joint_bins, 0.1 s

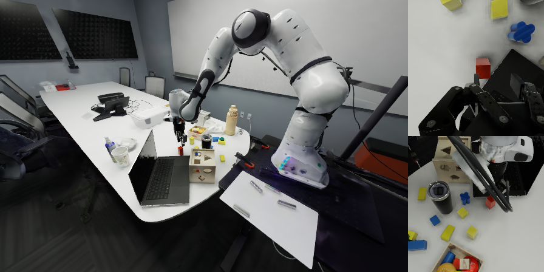R joints 1 46 14 -109 -26 152 -45, 585 170 110, 1 -2 -100, -98 20 -2, 54. Camera 5 608 628, 55 -64 -54, -75 -66 2

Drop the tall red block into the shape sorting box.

128 129 128 129 127 128 128 156
